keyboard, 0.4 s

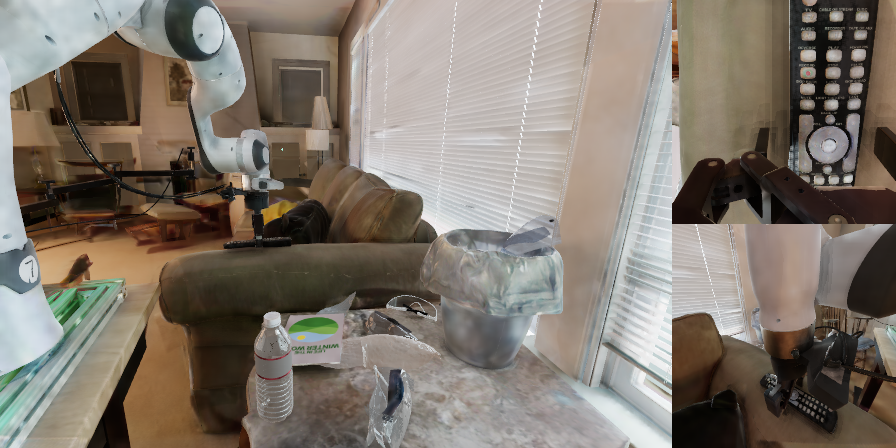R -239 327 991, 4 99 -13, -26 14 96, 78. Camera 483, 0 25 97, 100 -2 0

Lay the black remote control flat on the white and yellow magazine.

-
